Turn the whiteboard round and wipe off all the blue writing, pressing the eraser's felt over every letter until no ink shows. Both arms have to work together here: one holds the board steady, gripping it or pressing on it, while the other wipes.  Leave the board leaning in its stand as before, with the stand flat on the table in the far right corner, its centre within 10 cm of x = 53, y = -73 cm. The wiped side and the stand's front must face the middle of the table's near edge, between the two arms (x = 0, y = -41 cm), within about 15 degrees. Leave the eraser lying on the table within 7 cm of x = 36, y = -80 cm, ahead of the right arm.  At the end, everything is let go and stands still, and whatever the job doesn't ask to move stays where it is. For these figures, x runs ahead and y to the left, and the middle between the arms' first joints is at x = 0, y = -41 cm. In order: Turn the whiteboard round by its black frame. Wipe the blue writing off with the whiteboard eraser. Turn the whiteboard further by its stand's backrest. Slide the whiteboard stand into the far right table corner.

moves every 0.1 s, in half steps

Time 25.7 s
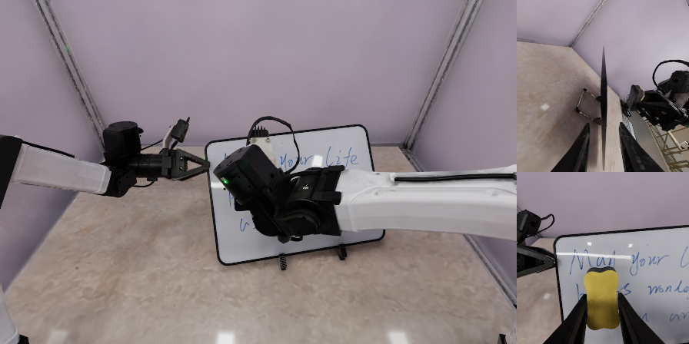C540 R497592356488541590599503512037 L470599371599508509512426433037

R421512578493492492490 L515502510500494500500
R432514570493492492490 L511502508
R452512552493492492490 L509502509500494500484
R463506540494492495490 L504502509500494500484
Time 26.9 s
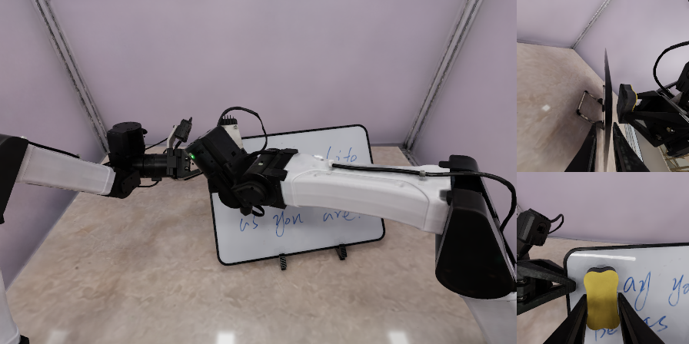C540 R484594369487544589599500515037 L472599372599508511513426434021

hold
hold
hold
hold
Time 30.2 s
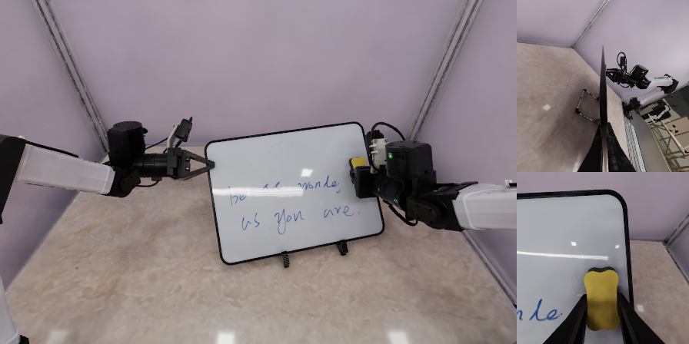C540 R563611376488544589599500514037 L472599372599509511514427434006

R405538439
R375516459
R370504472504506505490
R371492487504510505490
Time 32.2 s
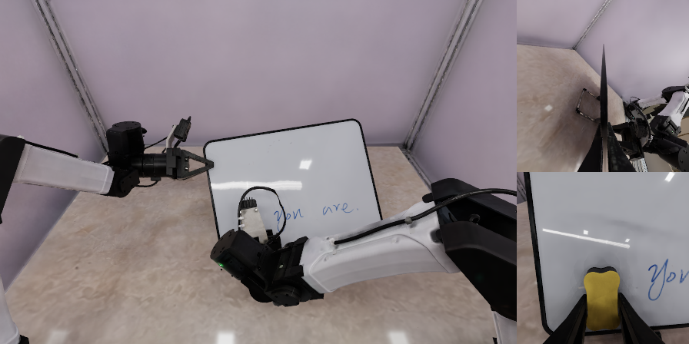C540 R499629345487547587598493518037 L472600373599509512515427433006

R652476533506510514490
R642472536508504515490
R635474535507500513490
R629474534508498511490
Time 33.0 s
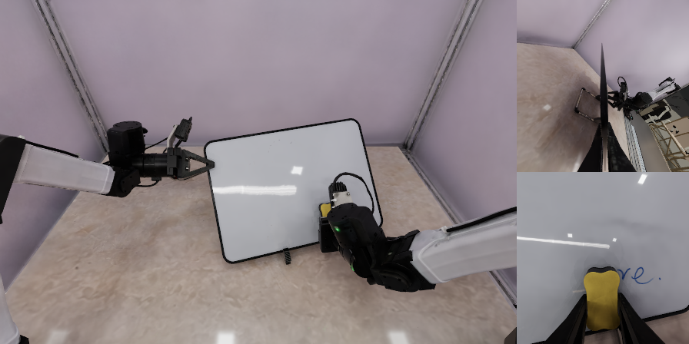C540 R545628356491547588599497511037 L472599372599509511514426434006

R607490524508490506490
R599486518506490505490
R590480509506490505490
R548458473506488505490
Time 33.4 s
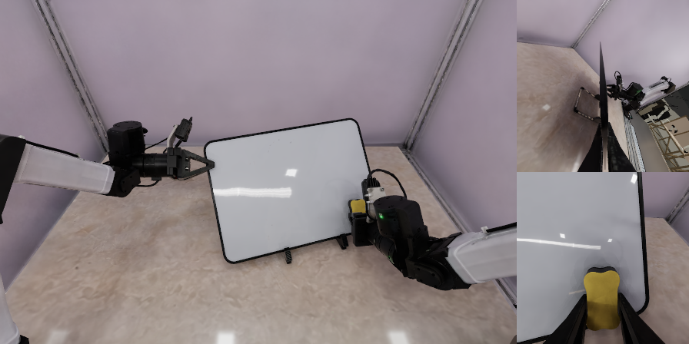C540 R564629359493547588600498509037 L472599372599509511514426434006

R507438440508488506490
R451424404508488506490
R424432379504492502490
R421452366
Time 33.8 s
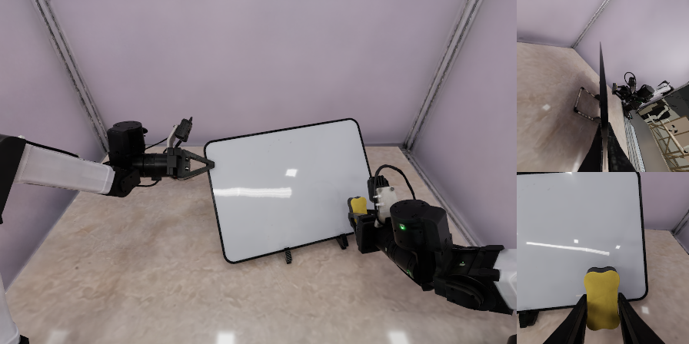C540 R554615346479541589598501522037 L472599372599509511514426434006

R433454370494512495490
R456450391496522495490
R471452405499526497490
R497470433501526494490
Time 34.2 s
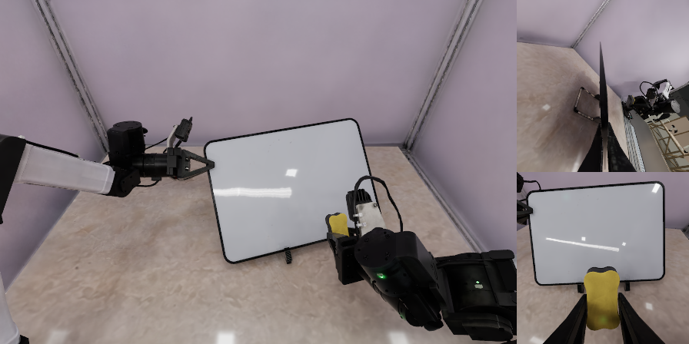C540 R537606327477544587597503525037 L472599372599509511514426434006

R512486452502524492490
R526496475504522493490
R530496491505518496490
R527496501505514498490
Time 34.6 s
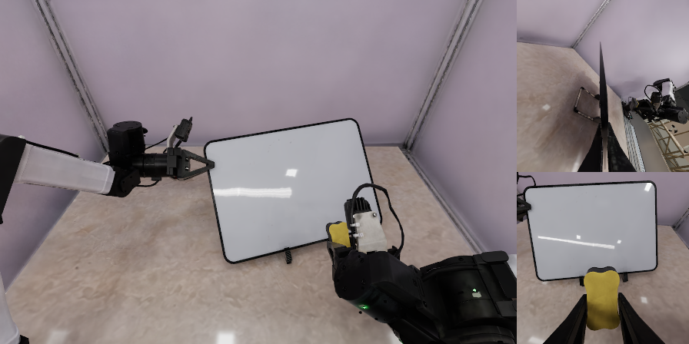C540 R538606322483546587598500519037 L472599372599509511514426434006

R521494502505510498490
R515492501507508499490
R514490503507508499490
R510490503506506501490
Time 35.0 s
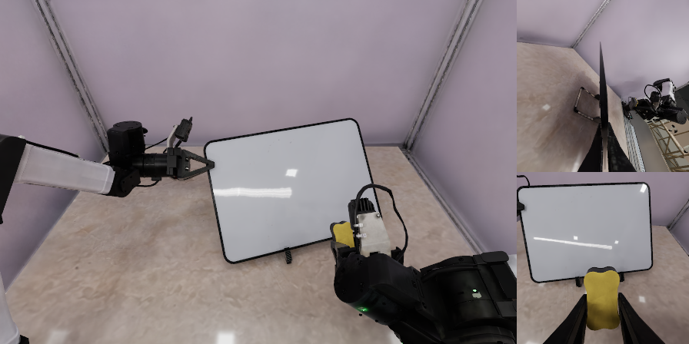C540 R539606323486545588599499516037 L472599372599509511514426434006

R506494501
R502496501
hold
hold
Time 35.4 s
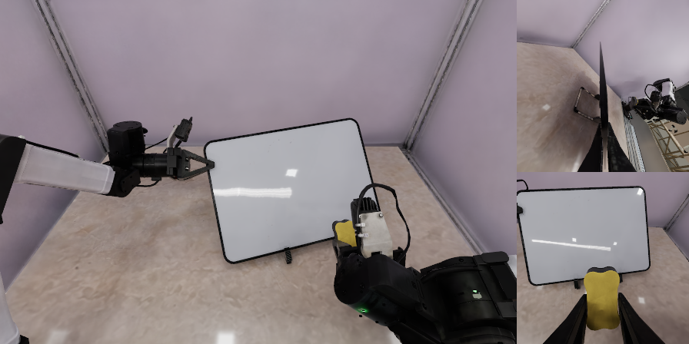C540 R540605323488543589599499514037 L472599372599509511514426434006

hold
hold
R523510512489500499490 L500500500500500500540
R546520524480502499490 L500500500500500500540
R585544545463504497490 L501498503501498498536
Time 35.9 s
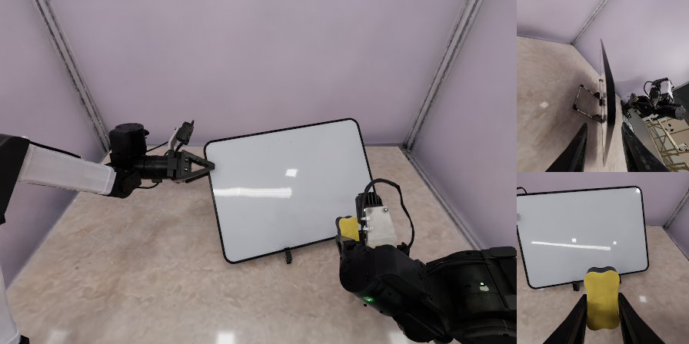C540 R543604326489545589599502511037 L472601372599510509513424436044

R615574556448504491490 L500486504505496498505
R626600553436500484490 L499482506508496497500
R620612543430494483490 L499482506508496497500
R611614533427488489490 L482482504508496497500
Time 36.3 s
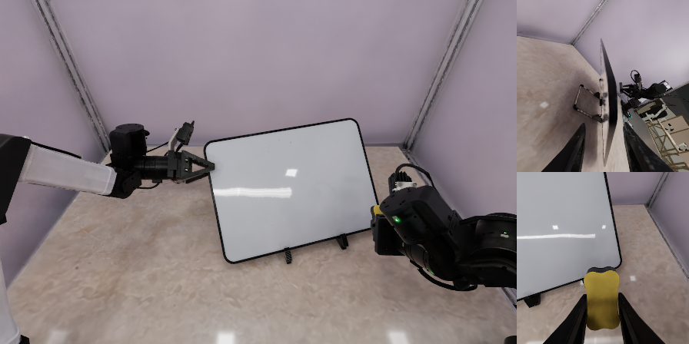C540 R567612338504564576600500495037 L472601372599509509513425435048

R608610527426484495490 L468482501505496498500
R606606526426482499490 L442484494
R601598528427480505490 L416480492
R591580534436480509490 L410472487
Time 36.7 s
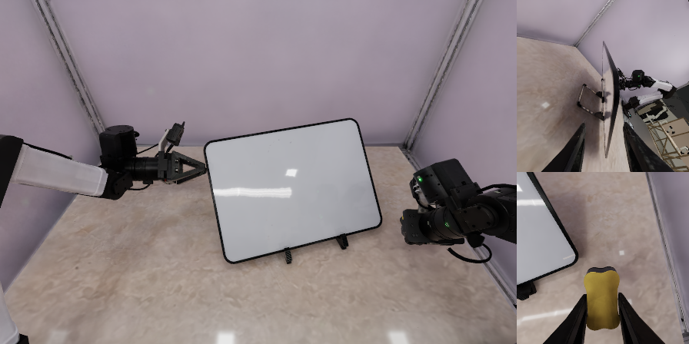C540 R591627345512587548599493489037 L464601372599509512515424436048

R585572540443480513490 L418472484507502499500
R546572524461478514490 L441480478504506500500
R511576508476478515490 L459488479502506501500
R483566493491478513490 L476494481500506500500
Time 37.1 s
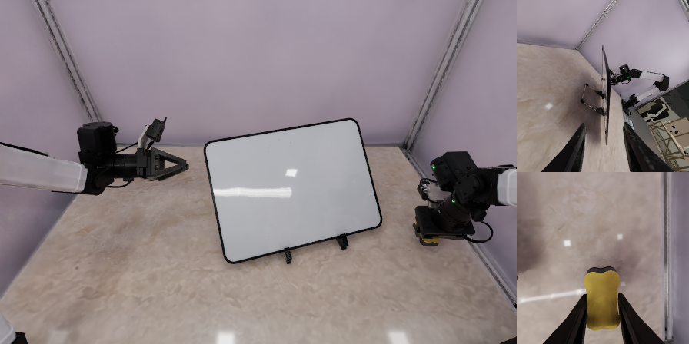C540 R603638349510595530599492492037 L455599372599508513515426434048

R474556498498482512490 L486492484
R479542500501488512490 L490490485
R482530504501492512490 L491490486
R483520502501492512517 L490490488
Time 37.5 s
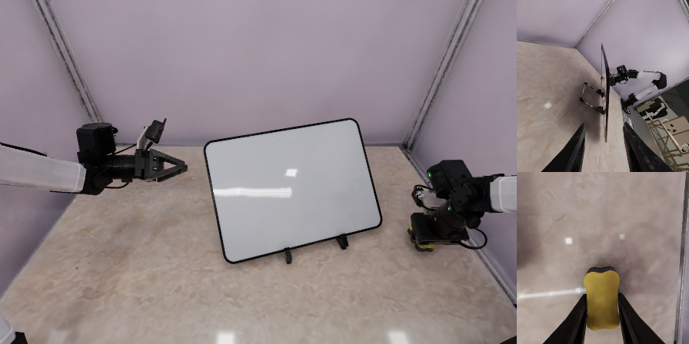C540 R602642349508595530600493496037 L455599371599508511514426434048

R484518501501494512517 L492490489
R484518496499494511517 L493488492
R485518494499494511500 L496492495
R484518492497494510500
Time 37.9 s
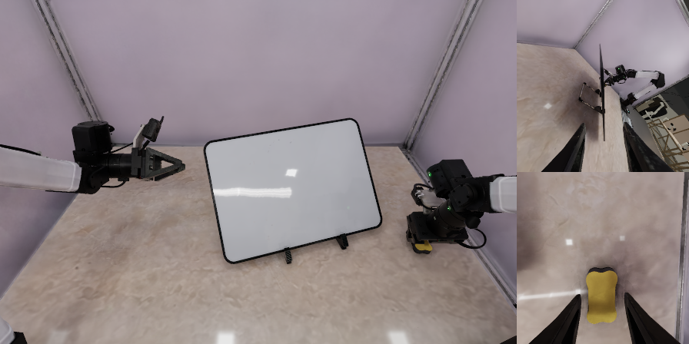C540 R602642349507595531600493496053 L454597370599508511513427433048

R484518492497494510500
R485516494497494510500 L500504500
R490492497498496508500 L500504500
R493468501
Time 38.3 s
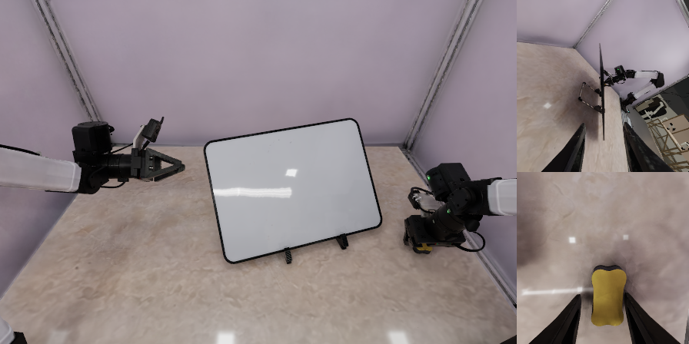C540 R600644348503595530600497499053 L454598370599508510513426434048

R466444491505496503500
R438424481511496501500
R392420466521490502500
R360430452526490502500
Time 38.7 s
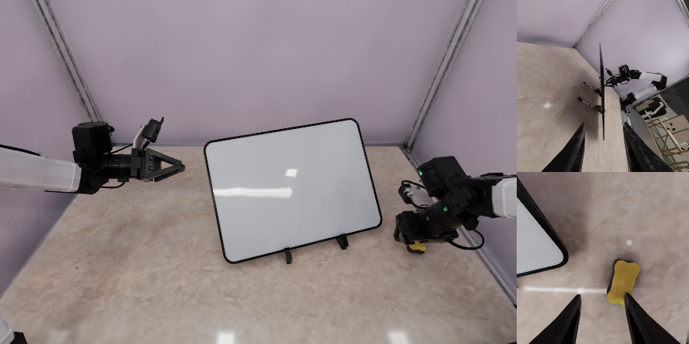C540 R587635346497593537600500508053 L454598370599508510513426434048

R355452435524494501500
R363468430522500500500
R371466437524504501500
R376460444529508501500
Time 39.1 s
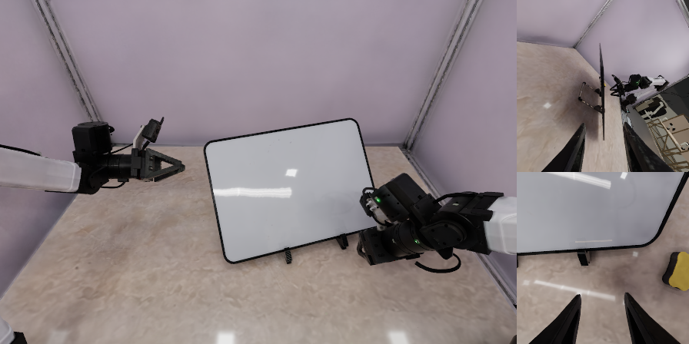C540 R560631334489589544597500523053 L454598370599508510513426434048

R376452448533508506500
R372444455538510509500
R381442469537512511500
R389442478537512511500
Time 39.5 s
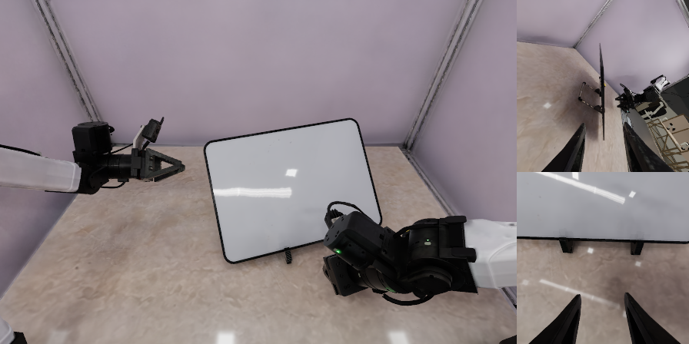C540 R538627322484583553595499531053 L454598370599508510513426434048

R421450492533514510500
R441454501529514509500
R469462511523514508500
R486464518517514507500
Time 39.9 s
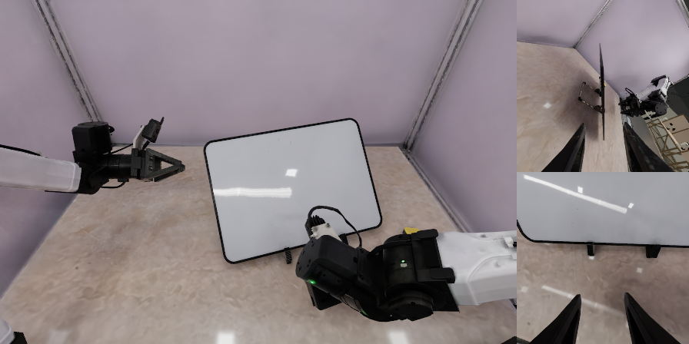C540 R529625318483579559595498531053 L454598370599508510513426434048

R496468520515514506500
R497470519512512507500
R498472517512510504500
R498472517512510504500
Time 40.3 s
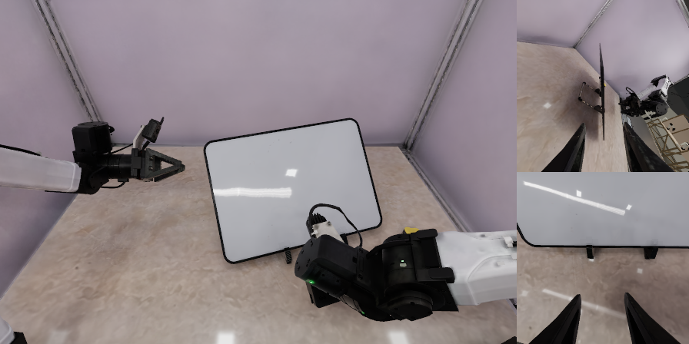C540 R529624320483577562596499528053 L454598370599508510513426434048

R497476514510508503500
R503486508506506501500
R505496503
R505502498
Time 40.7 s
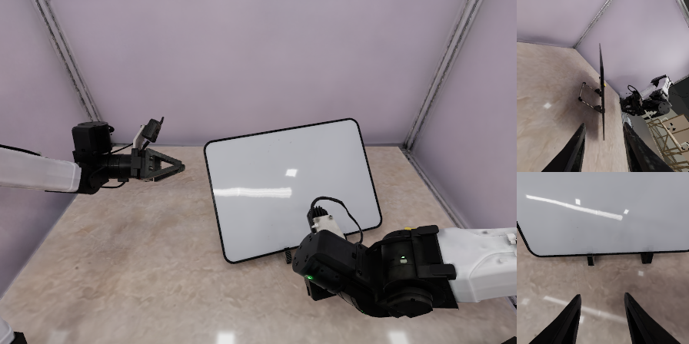C540 R528621321484574565597500525053 L454598370599508510513426434048

R504504497
R504504497
hold
hold
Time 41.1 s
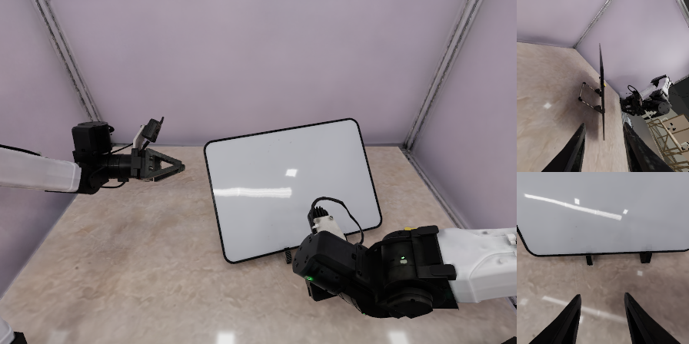C540 R529621321484574565597499524053 L454598370599508510513426434048

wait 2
R484518510
R467534524
R444560543500496500500
R424570559502496505500
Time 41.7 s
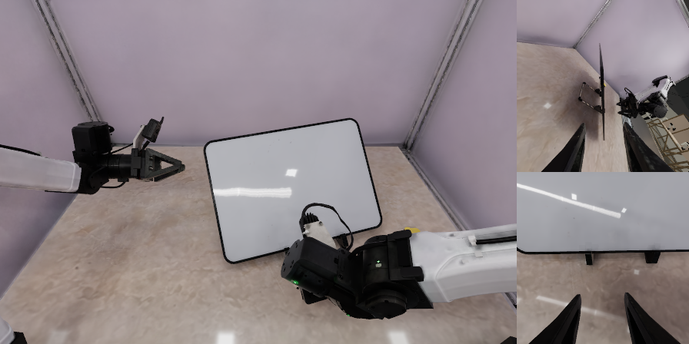C540 R526629324489576564597494525053 L454598370599508510513426434048

R427566570502496510500
R435556572502496514500
R447538562502494517500
R455528555502494517500
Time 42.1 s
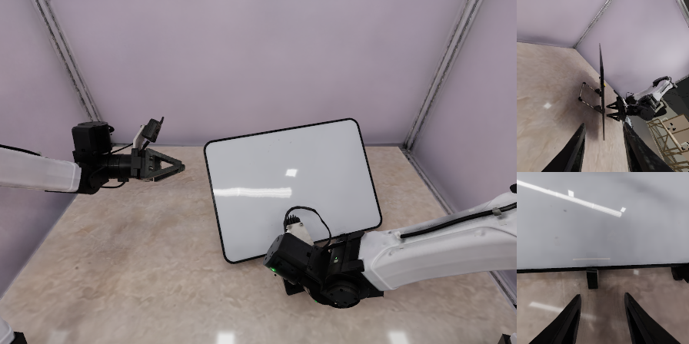C540 R521640333490576564597493524053 L454598370599508510513426434048

R460518538503492515500
R465512527502494514500
R471504516501494512460
R476498512501496512460
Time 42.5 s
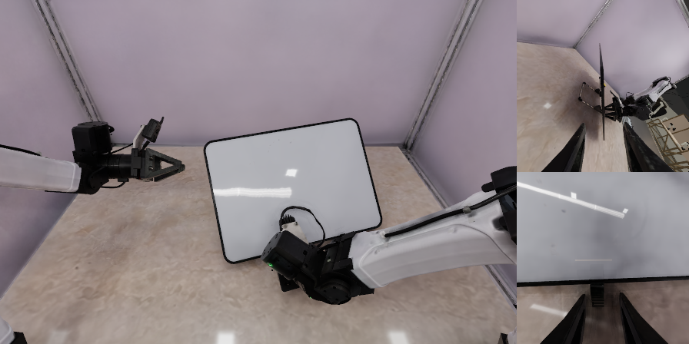C540 R518643336487575565597495525027 L454598370599508510513426434048

R481494510499496511460
R484494510500496509485
R486494509500496509487
R486494509501496507487
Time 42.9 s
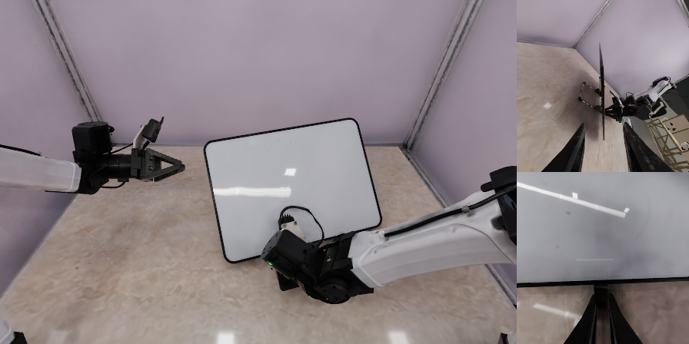C540 R517643336486575564597497525013 L454598370599508511513426434048

R489496508501498507487
R493492510502500505490
R496486512503504504490
R502486526503510504490
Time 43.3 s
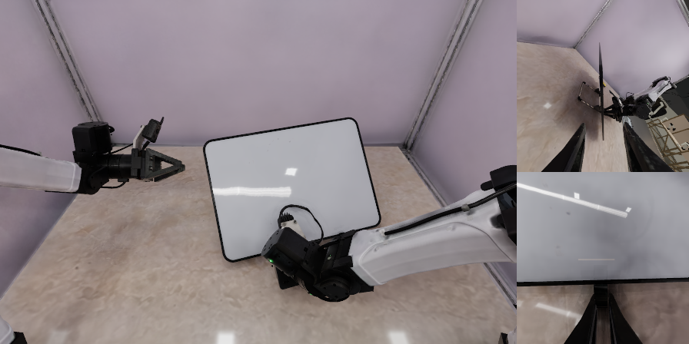C540 R517643337484575564597498526013 L454598370599508511513426434048

R506484539503516504490
R511482560504524502490
R519482571504530500490
R529482583504538500490
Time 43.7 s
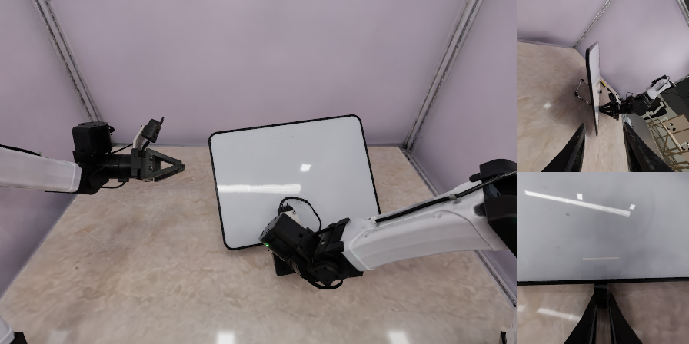C540 R517643343487576564598499521013 L454598370599508511513426434048

R537482589505542498490
R547484592505546498490
R553484593506550497490
R559484590507550495490
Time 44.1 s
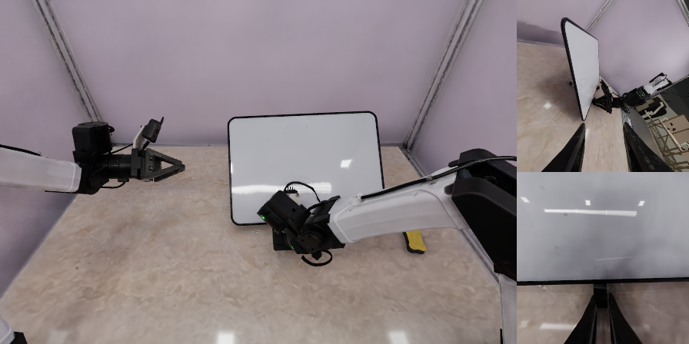C540 R520643358498577564600501503013 L454598370599508511513426434048

R563486587507552495490
R571486585508552493490
R574486584508552493490
R580486580506552492490
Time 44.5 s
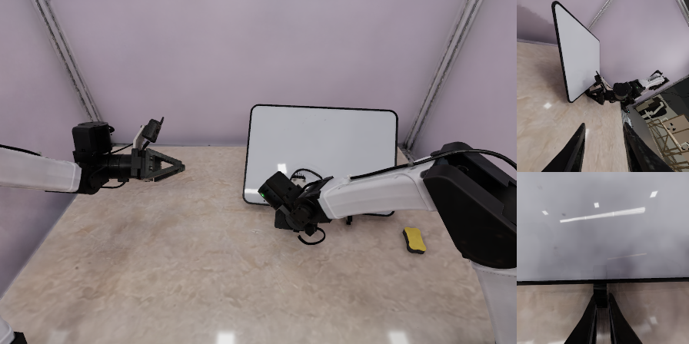C540 R525643371509577563599501484013 L454598370599508511513426434048

R581486579506552492490
R585486574507552490490
R587488571507552490490
R590488565506552489490
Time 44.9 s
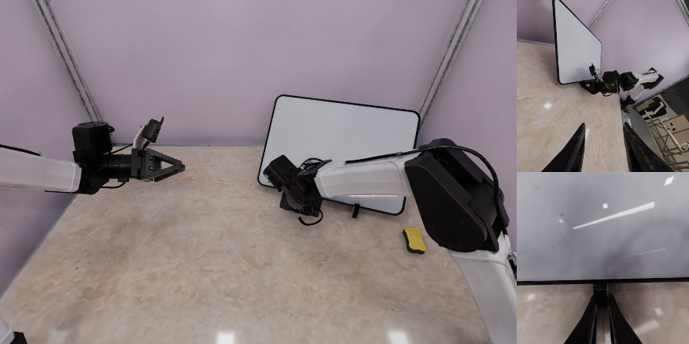C540 R533643383521577560594501465013 L454598370599508511513426434048

R595488561506552489490
R593488551504548488490
R589490542504546488490
R578492527504538488490
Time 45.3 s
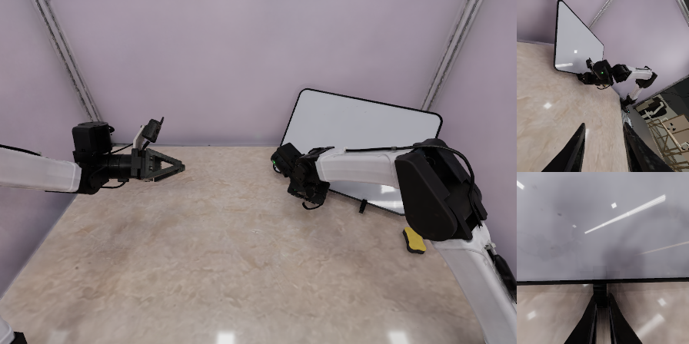C540 R542643393532577556586501449013 L454598370599508511513426434048

R566494516504532488490
R551496502502524488490
R540494496502520488490
R535494494502516488531
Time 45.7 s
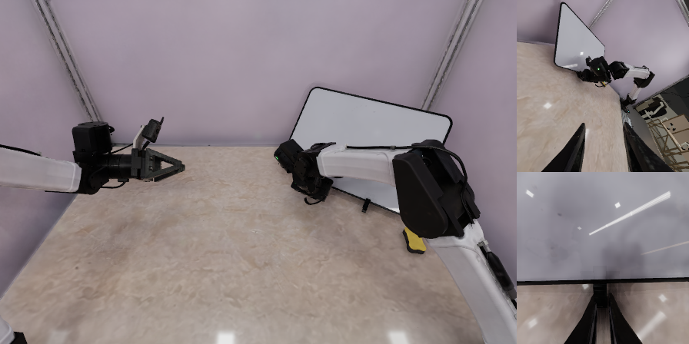C540 R545643396535577554583501444014 L454598370599508511513426434048

R534494491502514488531
R534494491502514488528
R528496490501510489500
R520498488498508490500
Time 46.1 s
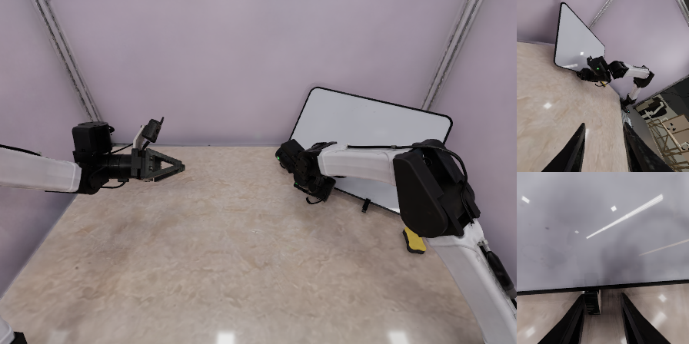C540 R548642396539575553580501440043 L454598370599508511513426434048

R512500490499504493500
R506502492
R495488488
R490472481
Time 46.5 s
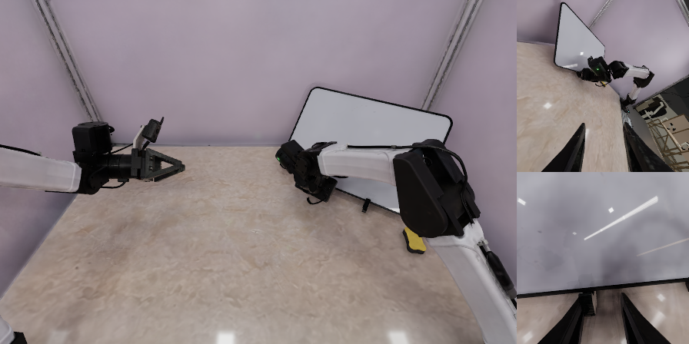C540 R549642395542574553578499438043 L454598370599508511513426434048

R489436456
R487402434
R490378411
R495360398
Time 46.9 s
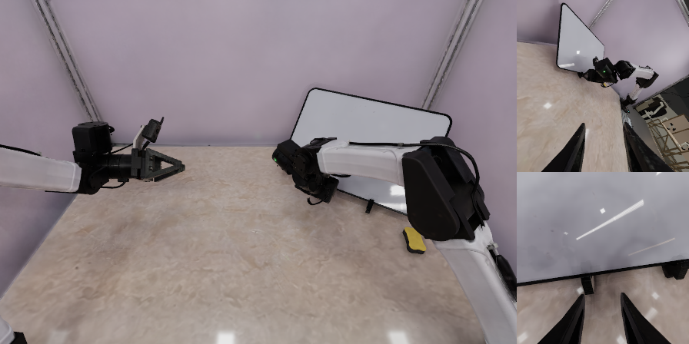C540 R548634387544574551578496438043 L454598370599508511513426434048

R504380412
R507410431
R507454456
R506482471
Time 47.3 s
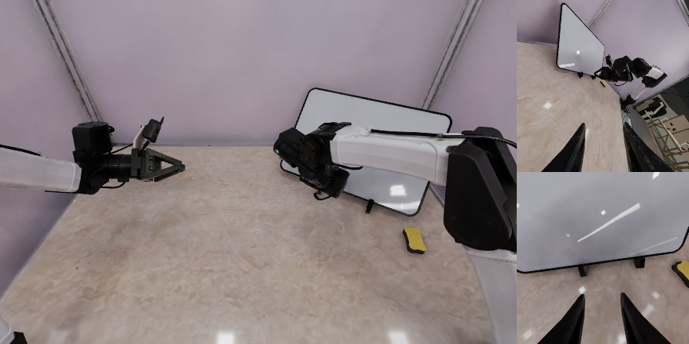C540 R549621379544573552578498438043 L454598370599508511513426434048

R501490480
R497488485
R496488486
R496488486
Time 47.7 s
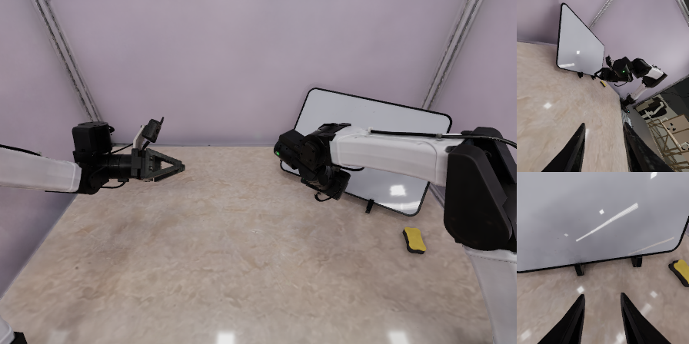C540 R550622377545573551578496437043 L454598370599508511513426434048

R495486488
R494482495
R494486499
R497494501
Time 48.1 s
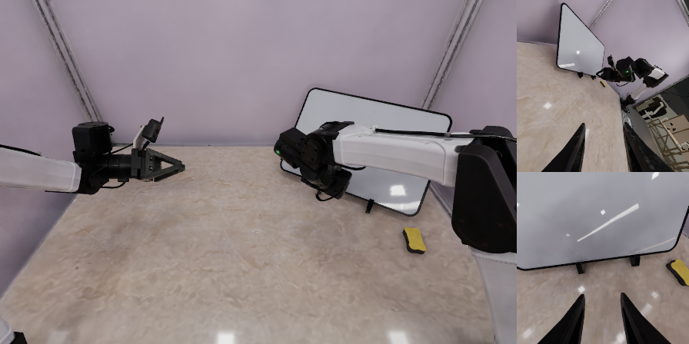C540 R549619376544573553578498438043 L454598370599508511513426434048

hold
R497506501
R497506501
R497506501
R497506501
R497506501
R497506501
R497506501
R497504501
R499504502
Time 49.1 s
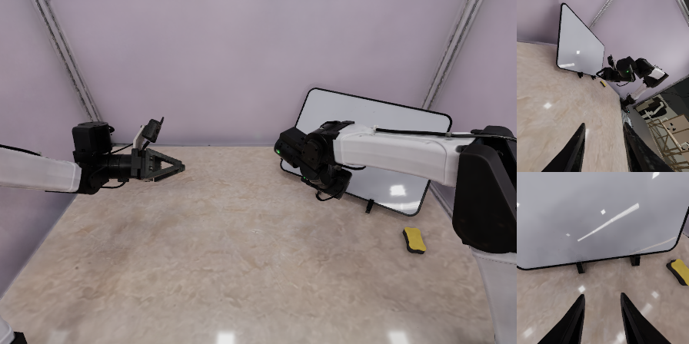C540 R549619376543573553578498438043 L454598370599508511513426434048

R499504502
hold
hold
hold
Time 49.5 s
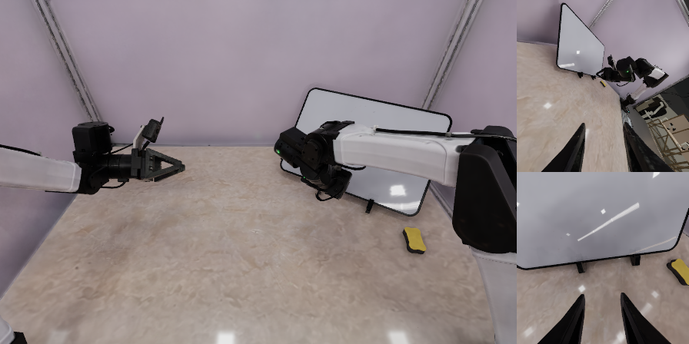C540 R549619376543573552579498438043 L454598370599508511513426434048

hold
hold
hold
hold
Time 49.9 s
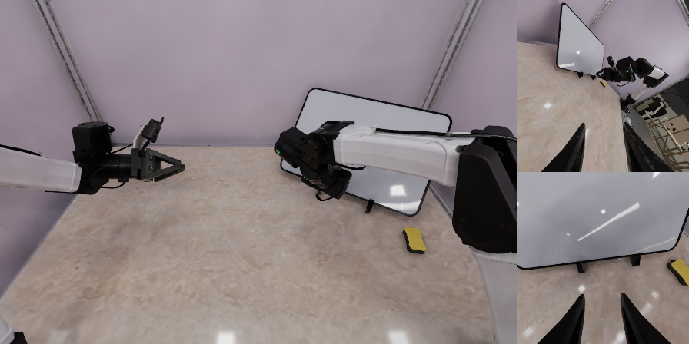C540 R549619376543573552579498438043 L454598370599508511513426434048

hold
hold
hold
hold
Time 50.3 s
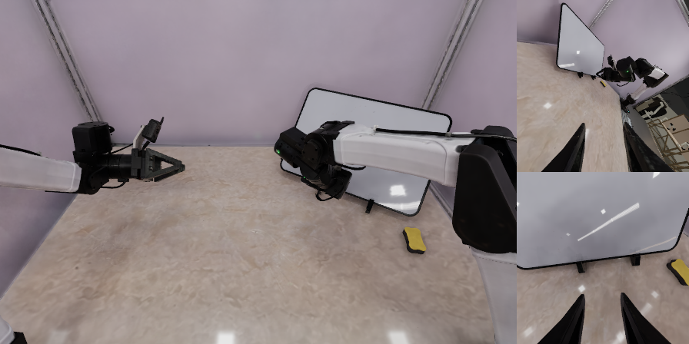C540 R549619376543573552579498438043 L454598370599508511513426434048

done
